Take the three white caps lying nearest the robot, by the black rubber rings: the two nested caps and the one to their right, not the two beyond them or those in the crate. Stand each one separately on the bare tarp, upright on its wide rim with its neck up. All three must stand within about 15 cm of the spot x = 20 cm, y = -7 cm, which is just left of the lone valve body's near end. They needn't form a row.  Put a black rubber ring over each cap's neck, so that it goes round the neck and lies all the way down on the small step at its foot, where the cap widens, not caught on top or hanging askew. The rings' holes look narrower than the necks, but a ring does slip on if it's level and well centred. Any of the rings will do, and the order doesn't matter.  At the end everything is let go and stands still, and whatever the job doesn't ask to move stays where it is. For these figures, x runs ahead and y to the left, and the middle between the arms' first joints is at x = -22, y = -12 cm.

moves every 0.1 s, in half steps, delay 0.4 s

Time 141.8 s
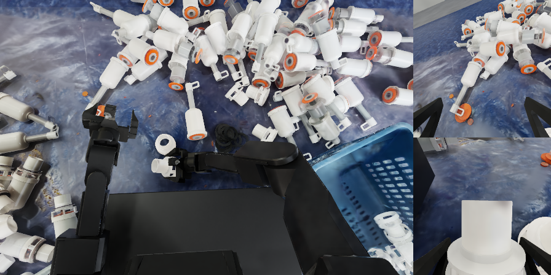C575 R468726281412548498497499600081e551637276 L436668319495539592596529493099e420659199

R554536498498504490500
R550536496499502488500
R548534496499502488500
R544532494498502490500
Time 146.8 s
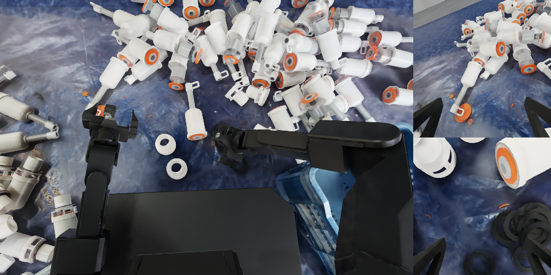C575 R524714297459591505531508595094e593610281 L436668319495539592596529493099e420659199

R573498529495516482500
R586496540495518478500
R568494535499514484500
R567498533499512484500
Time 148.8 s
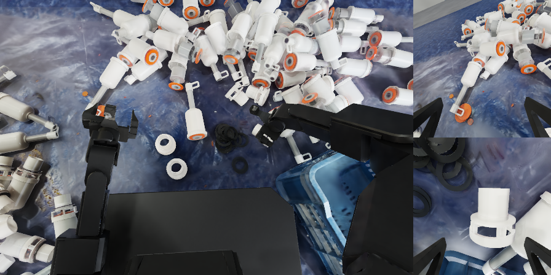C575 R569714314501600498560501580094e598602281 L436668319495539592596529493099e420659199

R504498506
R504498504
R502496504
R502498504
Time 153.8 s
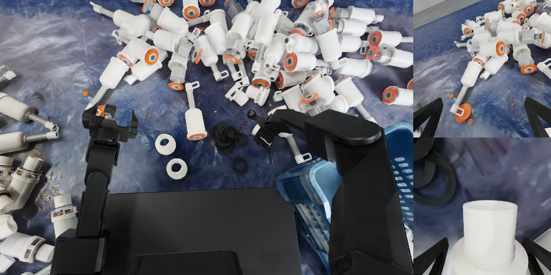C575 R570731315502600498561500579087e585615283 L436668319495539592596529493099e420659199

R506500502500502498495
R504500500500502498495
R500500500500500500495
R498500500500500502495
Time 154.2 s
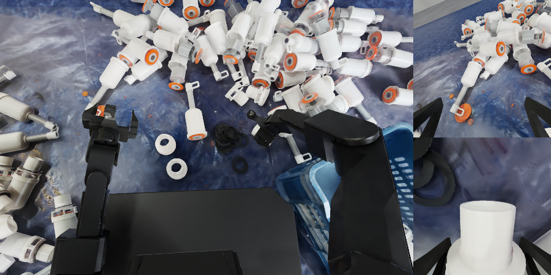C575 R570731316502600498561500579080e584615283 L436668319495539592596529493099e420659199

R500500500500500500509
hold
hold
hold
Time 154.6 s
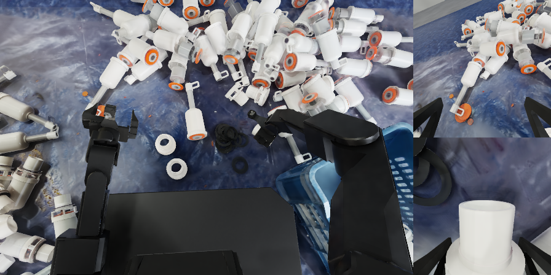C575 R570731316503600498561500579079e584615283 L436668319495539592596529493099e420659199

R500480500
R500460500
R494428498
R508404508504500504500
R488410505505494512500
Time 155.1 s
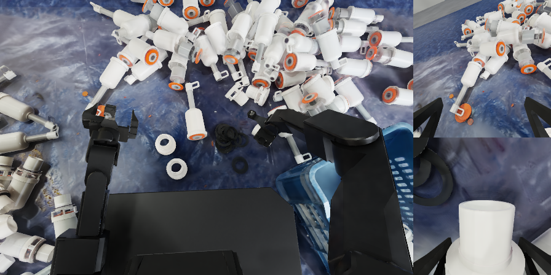C575 R569731315504600498561500579080e587612283 L436668319495539592596529493099e420659199

R460432494505490518500
R433460483507484524500
R427474483509482526500
R452480492507488518500
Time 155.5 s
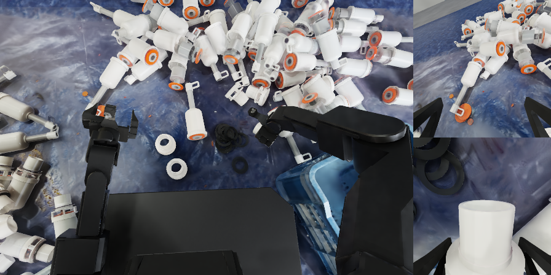C575 R569718315502600499560500580080e593607283 L436668319495539592596529493099e420659199

R454486490507488518500
R444490489509486522500
R449492488505488520500
R445498479503486520500
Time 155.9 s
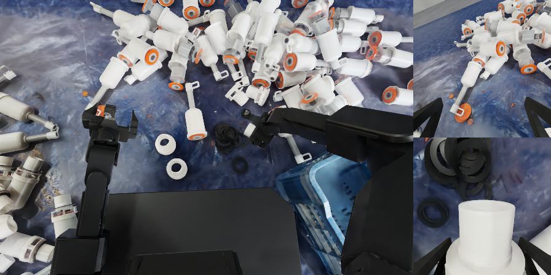C575 R555714311487599501550506586080e596603282 L436668319495539592596529493099e420659199

R435500481507482524500
R435498483507484522500
R427498481505484522500
R423498482507482524500
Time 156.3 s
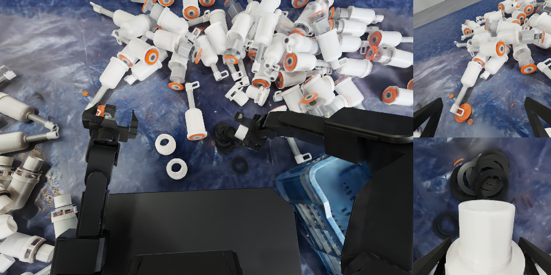C575 R547714309473596504541507591080e596604282 L436668319495539592596529493099e420659199

R433500485505486520500
R433502485505486520500
R431502487509484524500
R442502491507488518500
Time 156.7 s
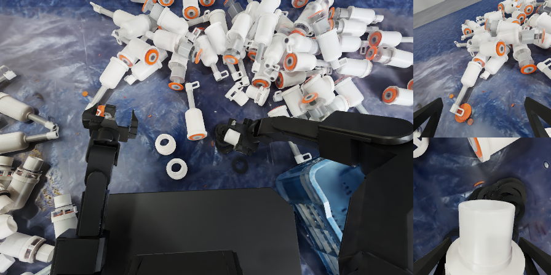C575 R532714304456590504528509596080e593608282 L436668319495539592596529493099e420659199

R439506487505486518500
R434504489509484522500
R444508491507488518500
R443510487505486518500
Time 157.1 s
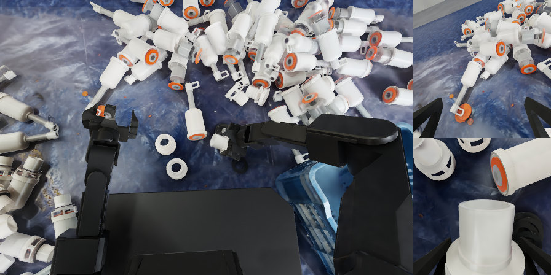C575 R521715301445583502517509598080e588612283 L436668319495539592596529493099e420659199

R446510492507486518500
R446512492505488516500
R470508493504492510500
R480510497504494506500
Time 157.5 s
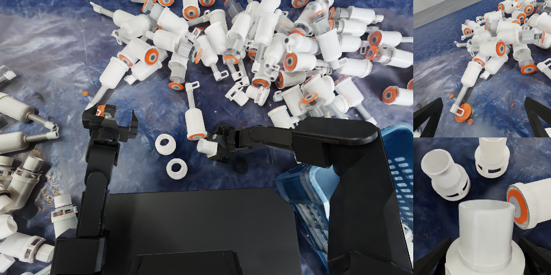C575 R509716297432574499505506600080e582617283 L436668319495539592596529493099e420659199

R482508499504494508500
R476508495504494508500
R476508491502494506500
R484508493502494504500
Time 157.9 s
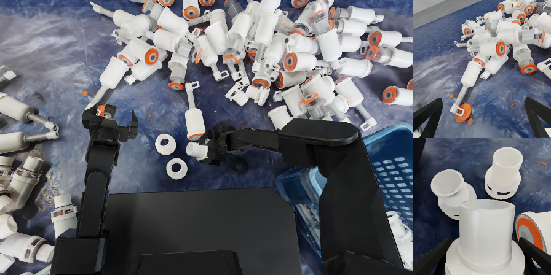C575 R501717296426567497498503600080e576620284 L436668319495539592596529493099e420659199

R488506497504496504500
R488504497502496504500
R488506493502496504500
R486506497502496504500
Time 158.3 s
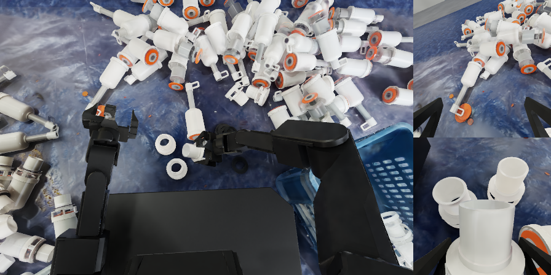C575 R496718295422563495494501600080e572622284 L436668319495539592596529493099e420659199

R490504498
hold
hold
hold
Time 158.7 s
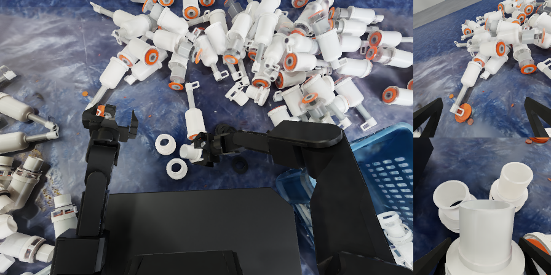C575 R494719294420560494492500600080e570623284 L436668319495539592596529493099e420659199

hold
hold
hold
R504518502
R506538504
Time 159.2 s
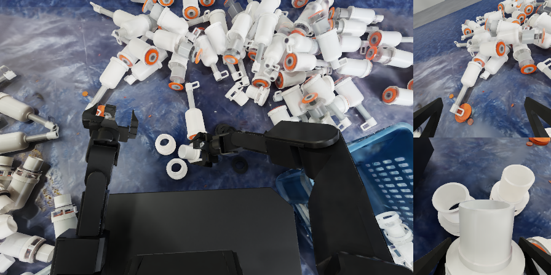C575 R493719294420560493492500600080e568624283 L436668319495539592596529493099e420659199

R512548503
R518542503
R532528509
R539520514
R532514509
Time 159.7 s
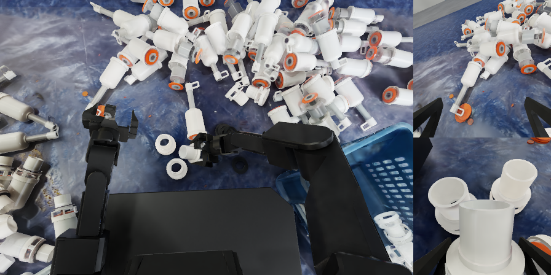C575 R494725293420559492491500600080e565627282 L436668319495539592596529493099e420659199

R534518506502502494500e514508491
R536518502e515510489
R534518502
R530512503
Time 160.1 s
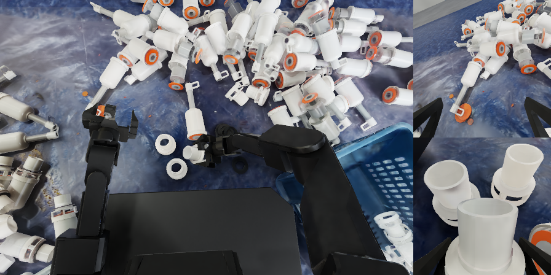C575 R497727295419558492491500600079e563629281 L436668319495539592596529493099e420659199

R530510509
R530510509
R532514507
R530514503
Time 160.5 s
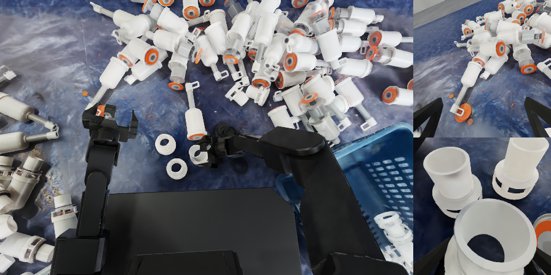C575 R499729294420559492490500599079e564630280 L436668319495539592596529493099e420659199

R530516503
R526514501
R524512501
R516508499
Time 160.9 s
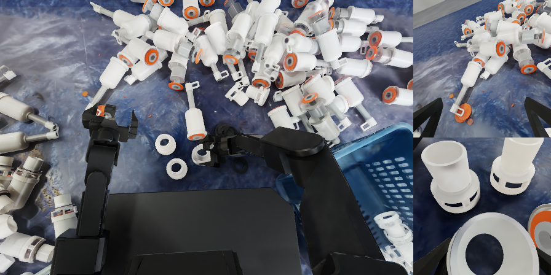C575 R502730295419558493491499600079e564630280 L436668319495539592596529493099e420659199

R514506499
R512506499
R514506499
R510506498
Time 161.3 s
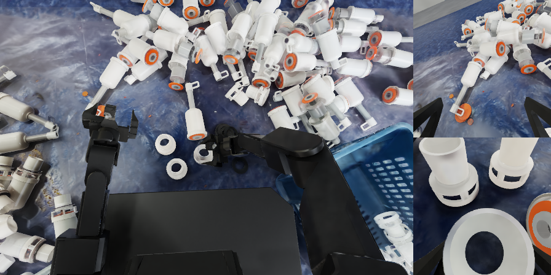C575 R504731296419559493491499600079e564631279 L436668319495539592596529493099e420659199

R508506496
R508504498
R508504498
R506504498
R506504498
R506502498
R506502498
R506502498
R506502498
R506502498
R506502500500500500515
R504502498500500500515
R500496504500500502510
R487488511
R487488513
R488490509
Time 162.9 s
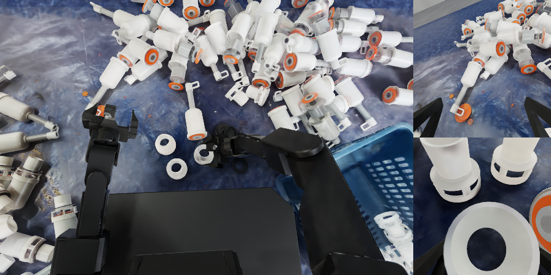C575 R506733294421561493491500600092e564631279 L436668319495539592596529493099e420659199

R488492509
R494480508500500500500
R504470506500500498500
R510440502500500490500
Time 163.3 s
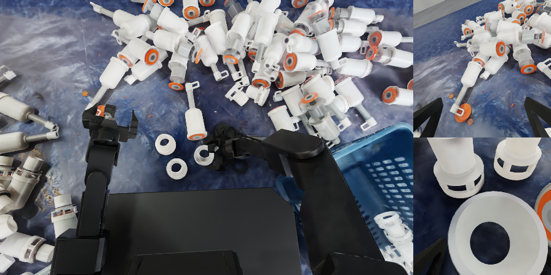C575 R506733294421560492491500600093e565631279 L436668319495539592596529493099e420659199

R528426503501502480500
R532422499501504482495
R526438497499508480495
R524468499495514478490
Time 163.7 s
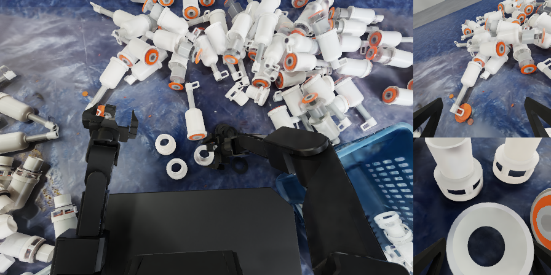C575 R508730295426567493491500600093e570627281 L436668319495539592596529493099e420659199

R529486513495518478490
R530494539497520474493
R530494553499520472500
R514490541501512486500
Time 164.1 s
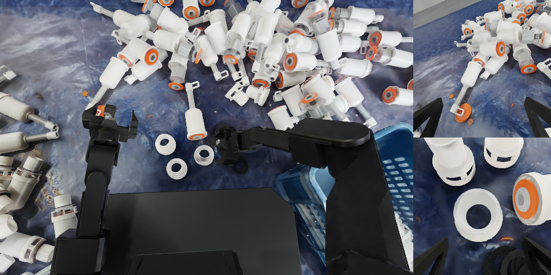C575 R517721297440580497498502600085e582617283 L436668319495539592596529493099e420659199

R510494535501510488500
R519502533499514482500
R516500537501514484500
R497494528500506494500
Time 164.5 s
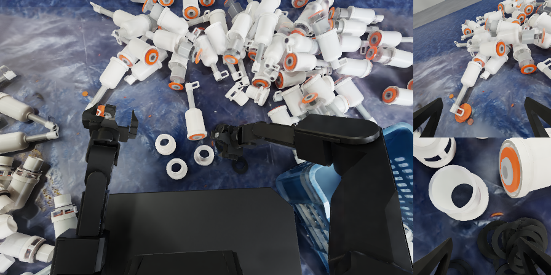C575 R523720304455589503510502599078e584614284 L436668319495539592596529493099e420659199

R493496522500504494500
R497498518500506492500
R497498518500506494500
R495496518500506494500
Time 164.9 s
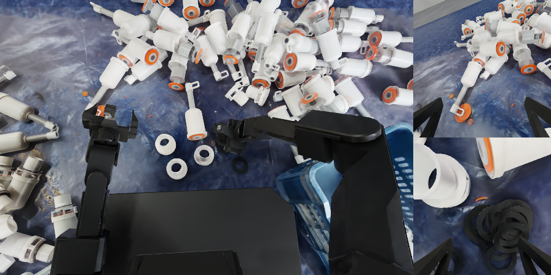C575 R529721309466594505518502598078e584613285 L436668319495539592596529493099e420659199

R495496518500506494500
R491496518500504496500
R493498518500504496500
R491496514
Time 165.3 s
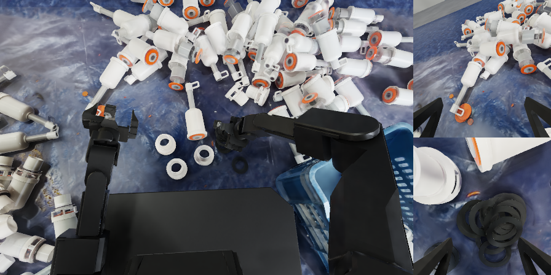C575 R532722312474596505523501597078e582613285 L436668319495539592596529493099e420659199

R488496507
R486496505
R486496505
R486496505
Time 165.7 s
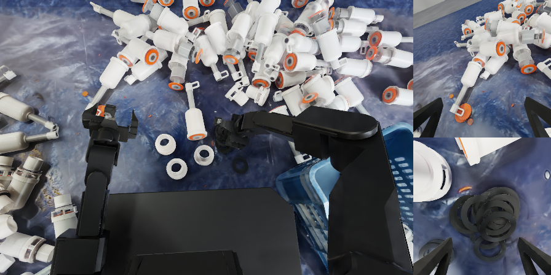C575 R533722314477597506525500597078e582612286 L436668319495539592596529493099e420659199

R488496503
R494498502
hold
hold
R504510508496508510500
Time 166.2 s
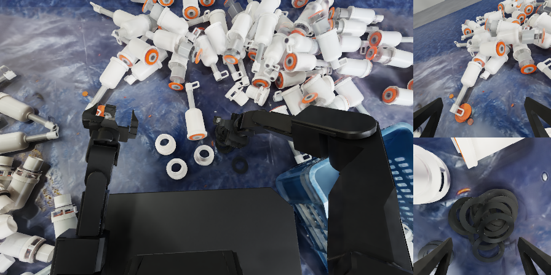C575 R531721314476597506525500597078e581612286 L436668319495539592596529493099e420659199

R509518516489514520500
R523528523489516520505
R531536515489516516505
R528534503492512508500
R522528503494510506500
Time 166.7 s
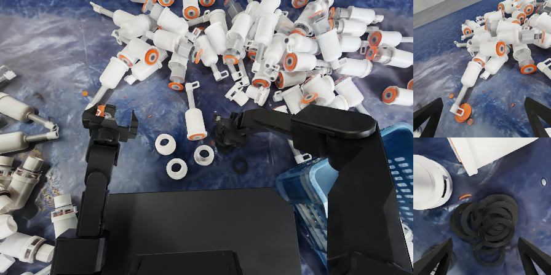C575 R530721317468595504528506596078e580613286 L436668319495539592596529493099e420659199

R510522500494508508500
R512526501494508506500
R510524494496506504500
R512524493
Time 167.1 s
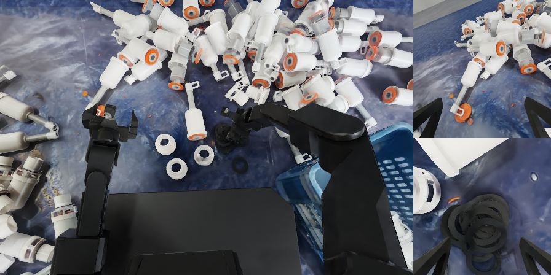C575 R533725320458591501535515593082e576617286 L436668319495539592596529493099e420659199

R509524486
R503526484
R501524482
R503518482
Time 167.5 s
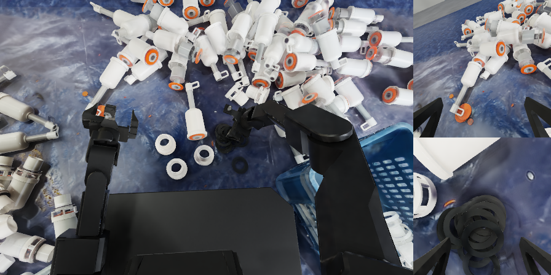C575 R534727322455589502538517591082e572619286 L436668319495539592596529493099e420659199

R509514484
R509512484
R507512484
R505512482
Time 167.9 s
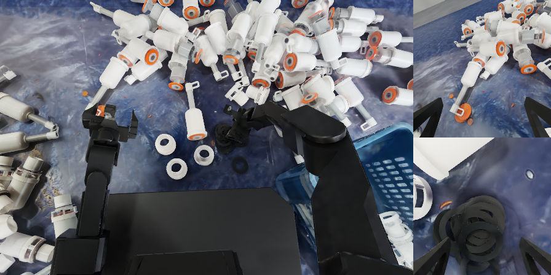C575 R534729322455589502538517591082e570621285 L436668319495539592596529493099e420659199

R505510484
R503506488
R504502496
R504500498
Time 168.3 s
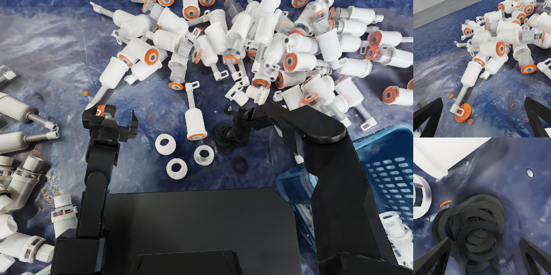C575 R534729321455589502538517591082e570621285 L436668319495539592596529493099e420659199

R504500498
hold
hold
hold
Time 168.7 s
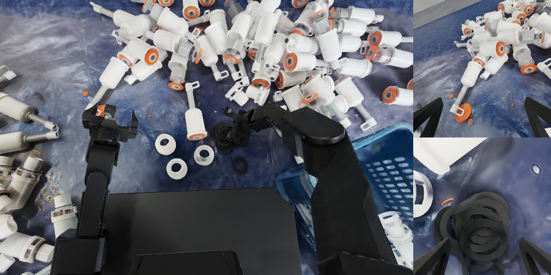C575 R534730320455589501538518591082e570621285 L436668319495539592596529493099e420659199

hold
R504508498498498498500
R506514496
R512518501
R500514498
R496516496
